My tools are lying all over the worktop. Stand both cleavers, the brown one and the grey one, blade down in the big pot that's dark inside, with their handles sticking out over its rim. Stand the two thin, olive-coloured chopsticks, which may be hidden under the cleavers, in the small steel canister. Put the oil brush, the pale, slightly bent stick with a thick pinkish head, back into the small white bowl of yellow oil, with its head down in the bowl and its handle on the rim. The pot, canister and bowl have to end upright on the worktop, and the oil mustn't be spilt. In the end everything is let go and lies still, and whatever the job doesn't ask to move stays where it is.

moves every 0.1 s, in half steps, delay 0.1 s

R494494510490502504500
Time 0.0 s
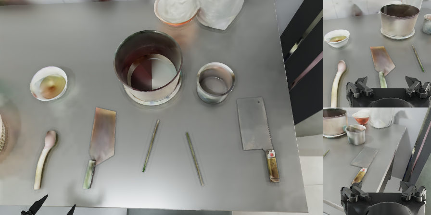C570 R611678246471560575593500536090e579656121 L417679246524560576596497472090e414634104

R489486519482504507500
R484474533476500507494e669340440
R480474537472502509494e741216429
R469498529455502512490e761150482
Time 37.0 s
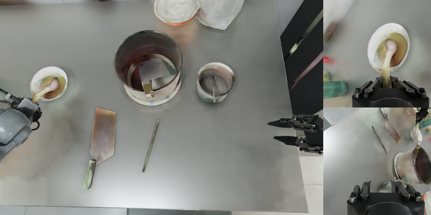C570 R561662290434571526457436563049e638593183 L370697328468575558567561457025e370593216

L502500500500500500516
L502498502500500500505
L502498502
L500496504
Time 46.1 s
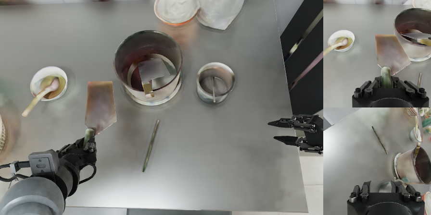C570 R561662290434571526457436563049e638593183 L445654290495582558600499510023e367584210

L563448555492494500490
L553466556496494500490
L548480548494494500490
L530488533
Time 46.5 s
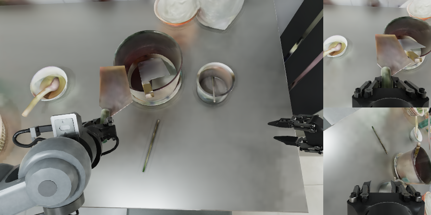C570 R561662290434571526457436563049e638593183 L456648298493584554599499513023e377579225

L534490534496496500490e540466540
L544496540494496500490e556462551
L554492549494496502490
L528498533496496502490
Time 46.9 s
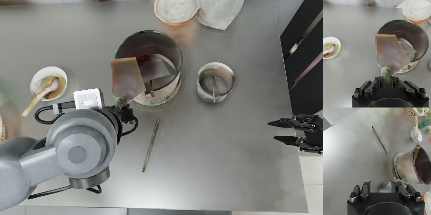C570 R561662290434571526457436563049e638593183 L466646306492586551599500516023e388574236

L530500533496496500490
L542502540494494500490
L556502547492494500490
L534502532494496500490
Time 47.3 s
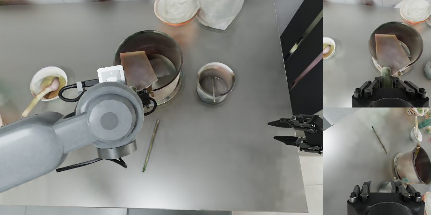C570 R561662290434571526457436563049e638593183 L475645314491588547598500519023e398573244

L528512535494496500490
L534526542490494500490
L544532550488492501490
L524520533494494500490
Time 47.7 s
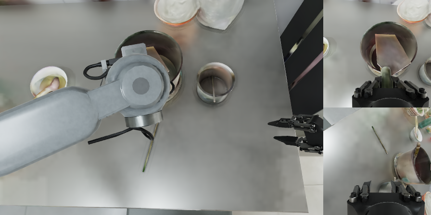C570 R561662290434571526457436563049e638593183 L482649321489590542598501522023e408574250

L509532530494494500490
L510552536490492500490
L514568539486492503490
L503546524490494502490e533548516
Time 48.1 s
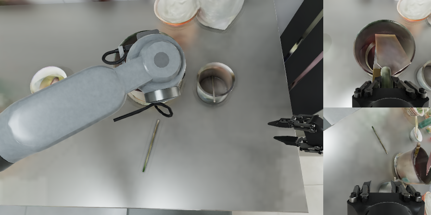C570 R561662290434571526457436563049e638593183 L485658328487592536596504526023e418580254

L497546524492494500490e525556513
L503558528492494498490
L503566528490494500490
L499548518492494502490
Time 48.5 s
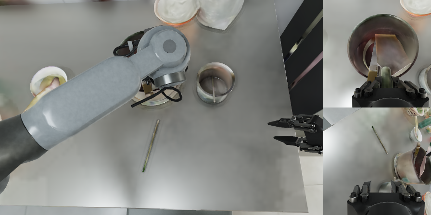C570 R561662290434571526457436563049e638593183 L486667333486594531595504530023e424588257

L493540516496496502490e520542503
L497538512496498500490e514546501
L500540506494498498490
L500528506
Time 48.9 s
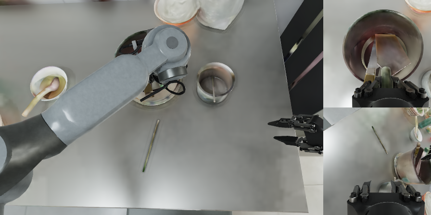C570 R561662290434571526457436563049e638593183 L486673336485595529595505531023e428593258

L498522506
L498520504
L498520502498500502490
L498518500e510520500
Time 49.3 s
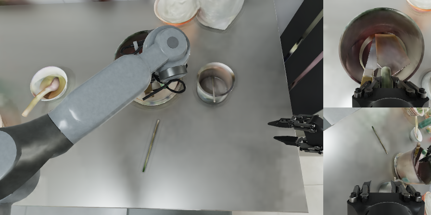C570 R561662290434571526457436563049e638593183 L486676338485595529595505532023e430596258

L498518500e510522500
L502516500496500500490
L502514502
L500510500
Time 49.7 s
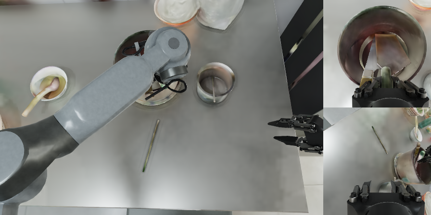C570 R561662290434571526457436563049e638593183 L486678338485595528595506532023e431598258

L498508498
L498506498
L498506498
L500506496
L500506496
L500504498
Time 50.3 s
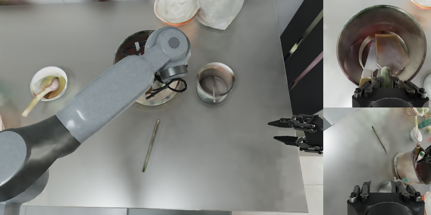C570 R561662290434571526457436563049e638593183 L486679338485595528595506532023e431598258

hold
hold
L498502498500498500516
L500502500500498500516
L500500500500500500514
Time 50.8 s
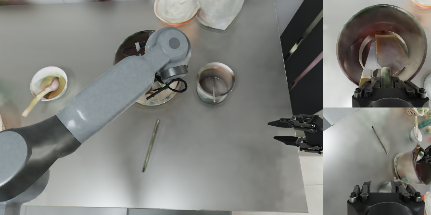C570 R561662290434571526457436563049e638593183 L486679338485595528594506532034e432598258

L500500498500500500505
hold
hold
hold
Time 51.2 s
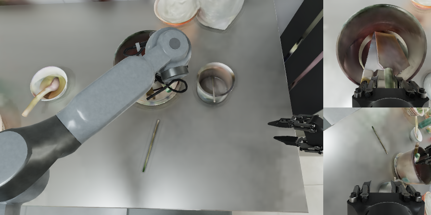C570 R561662290434571526457436563049e638593183 L486679338484595527594506532038e431597258

hold
L502476494
L507454488
L513428483
L515418477
L506424456506506498500
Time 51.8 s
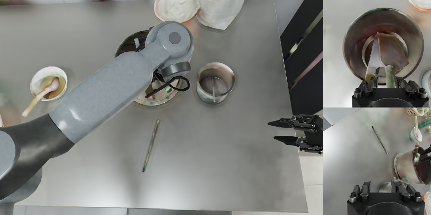C570 R561662290434571526457436563049e638593183 L487666333484595528594506533038e425593257

L499434434510510498500
L490466424510512500500
L490488426512514499500
L484504425510514500500
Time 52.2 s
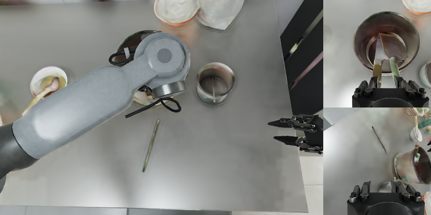C570 R561662290434571526457436563049e638593183 L483659320487592537596503527038e414588254

L494502450506510500500e461480484
L496514452506510500500e465478484
L483518445510510500500
L479526431510512500500
